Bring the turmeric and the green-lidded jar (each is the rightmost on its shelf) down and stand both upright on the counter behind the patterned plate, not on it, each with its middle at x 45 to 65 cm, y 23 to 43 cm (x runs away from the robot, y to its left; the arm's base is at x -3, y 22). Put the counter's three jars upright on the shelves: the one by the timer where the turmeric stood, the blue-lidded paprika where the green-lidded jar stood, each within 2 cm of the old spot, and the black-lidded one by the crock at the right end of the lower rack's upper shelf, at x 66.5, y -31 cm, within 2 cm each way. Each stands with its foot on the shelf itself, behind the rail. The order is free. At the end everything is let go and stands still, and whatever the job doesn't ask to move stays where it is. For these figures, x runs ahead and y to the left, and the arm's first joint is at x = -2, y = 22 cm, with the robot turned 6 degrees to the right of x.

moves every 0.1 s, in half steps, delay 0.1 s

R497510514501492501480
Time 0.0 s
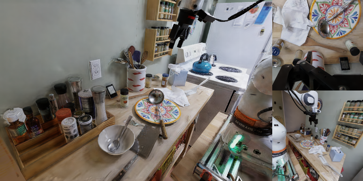C528 R551530419483598510433496426087e648461330

R495522530503486503480
R488542558505472509483
R484558580505462512493
R479574601507452516500
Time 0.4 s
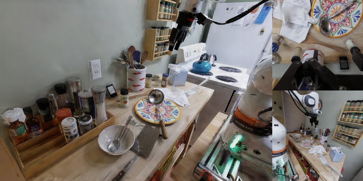C528 R550534425479597510440496420067e646459334

R475584614508448517500
R470592623509448519500
R466596628508452520500
R464596632508458520500
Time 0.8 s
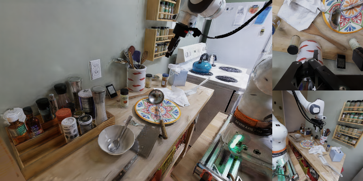C528 R549545440469595508459495409067e641455346

R461594637509464519500
R461588643512474519500
R461588646514480517500
R464580637514486515500
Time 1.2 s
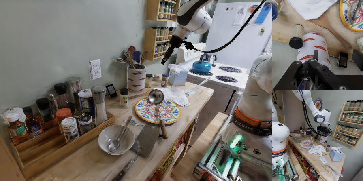C528 R545560457457590505475494403067e629453362

R466574630514492512500
R471562615514494509500
R472552602514496506500
R476540583510494505500
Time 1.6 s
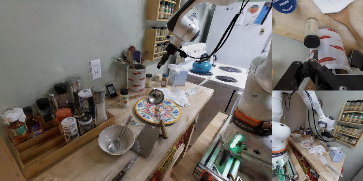C528 R542571473450586508479496402067e611455374

R479530569508492506500
R486516549504492504500
R490504534504494504500
R494496522501496504500
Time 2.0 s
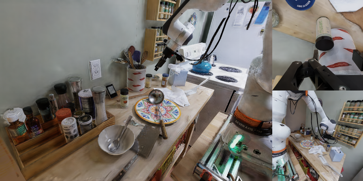C528 R540577481450586510481500402067e600459379

R492490512501496504500
R494490511500496506500
R495490510
R497494508
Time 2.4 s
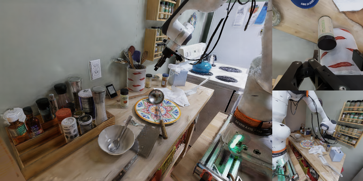C528 R539576482449585510482500402067e599460380

R500498506
hold
hold
hold
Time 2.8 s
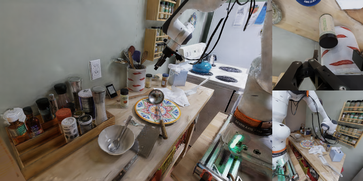C528 R539576483448585509483500402067e599460381

hold
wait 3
R493514501
R486528502
R479554506
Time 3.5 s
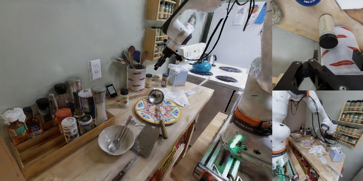C528 R539576483447584509482500402067e598460381

R473574512
R474580516
R474580519
R477564519
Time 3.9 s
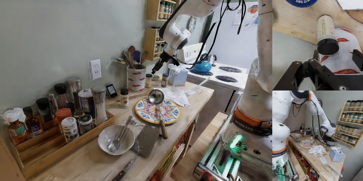C528 R535585483446584508483499401067e592464384

R480548519
R488526517
R495512515
R501502513
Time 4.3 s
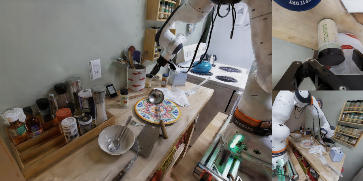C528 R531593484447585507483498401067e586468388

R503498509
R504498507
R503500506
R504500504
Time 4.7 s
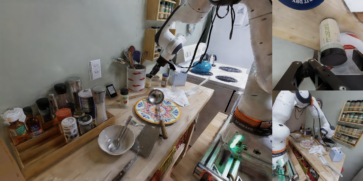C528 R531593485447585508483499401067e586469388

R503500503
hold
hold
hold
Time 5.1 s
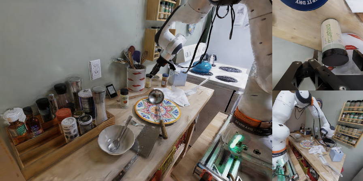C528 R532593486448585509483500402067e586469389

hold
hold
R500498497500500500460
R500500497500500500460
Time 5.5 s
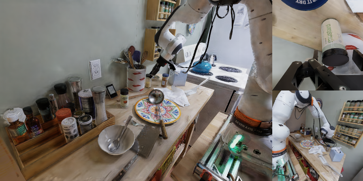C528 R532593486448585509483500402066e586469389

R500500497500500500460
R500500497500500500460
R500500497500500500460
R500500497500500500460
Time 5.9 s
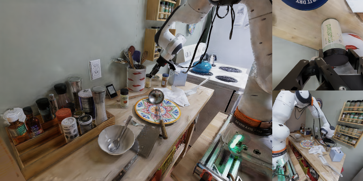C528 R532593486448585509482500402050e586469388

R500500497500500500460
hold
R504484496
R507466496
R516428493
R523392492
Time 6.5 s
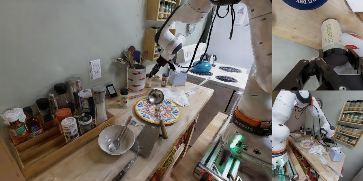C528 R532592486448585510482500402050e587468388

R530364491498502504490
R533348486498502510490
R543342482499504523490
R553342481500506533490
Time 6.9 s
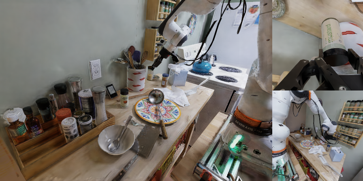C528 R535575488446583513482503402050e596462383

R574346488502510537490
R591348497503512538490
R604352512506516538490
R612358521507520540490
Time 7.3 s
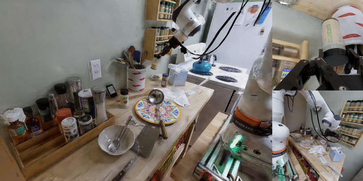C528 R545554491435573520474504404050e612455375

R611364536509524539490
R609370546507524537490
R601378562507524534490
R595384575506524530490
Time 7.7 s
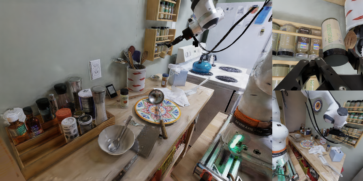C528 R563535498427559534460503409050e626453369

R585392591506522524490
R576400599506520521490
R567408604504520519490
R565418611502520517490
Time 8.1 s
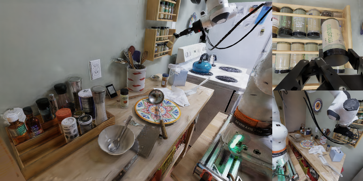C528 R577519509426548547447502415050e629453367

R565422617500520514490
R565424620497522514490
R564426618497520514490
R561428615497520514490
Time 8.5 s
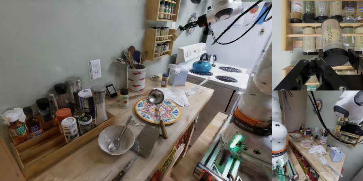C528 R589507523428539557437499422050e625454373

R552438605497516511490
R543446593495514510490
R531456578496510507490
R522464564494506505490
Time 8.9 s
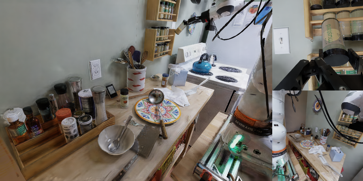C528 R598499536432534565430495429050e619456380

R510476546494502503490
R502484531
R496488520
R494490514
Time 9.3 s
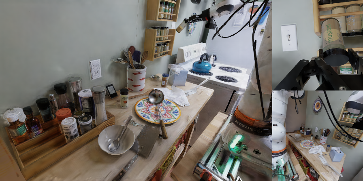C528 R601496541433534567428494431050e616458384

R494488511
R495492510
R497496508
R498500504
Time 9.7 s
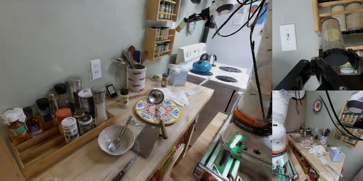C528 R600495542432534565429492430050e615458386

hold
hold
hold
R502498496
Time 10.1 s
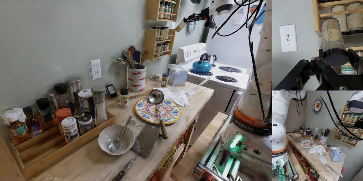C528 R600495543433535565429492430050e614459387

R500498497
R499498496
R499498496
R499498496
R499498496
R499498496
R499498496
R499498496
R499498496
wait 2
R497502497
R497504497
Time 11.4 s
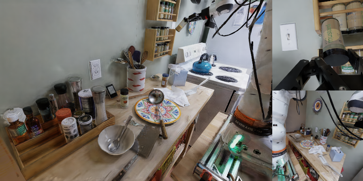C528 R600494543432534565429492430050e614459387

R497504497
R488506508
R478508518
R468508530
R462510544
R461512558
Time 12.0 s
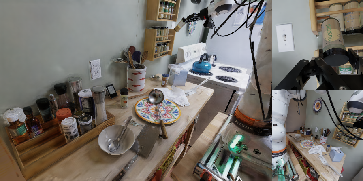C528 R595495543431534564430491429050e613460388

R459514568
R462518571
R466522570501506499490
R475528564502506496490
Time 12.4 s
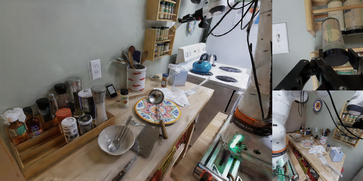C528 R589496548430534563431491428050e610462391

R481534559503506494490
R484536553503506492490
R481538547505506490490
R479536545505506485490
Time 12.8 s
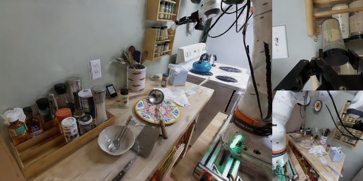C528 R586500552431535564430492429050e607465396

R476536542504504480490
R473534539501504475490
R469534534498504472490
R471530530493504469490
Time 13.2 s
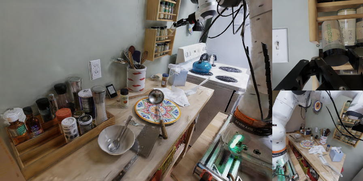C528 R583504555435539565429497430050e604467398

R472526529490504469490
R476522527488506470490
R479520528485506470490
R481518526484506471490
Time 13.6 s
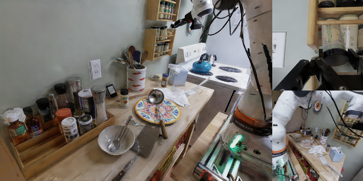C528 R580507557441550563429504430050e601469399

R484516526483506473490
R485518525487506477490
R488520522489504483490
R492518521493504487490
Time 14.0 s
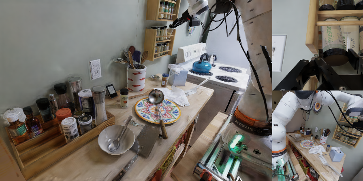C528 R578507558447560561428506431050e598471401

R497516517495502488490
R497512514496502490490
R498510513497502491490
R498508513497502494490
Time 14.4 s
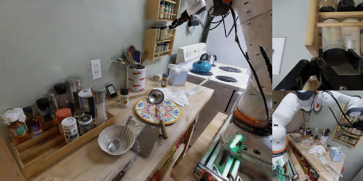C528 R577508559449562560428507431050e597472403

R500508511497502494490
R500508508
R501504507
hold
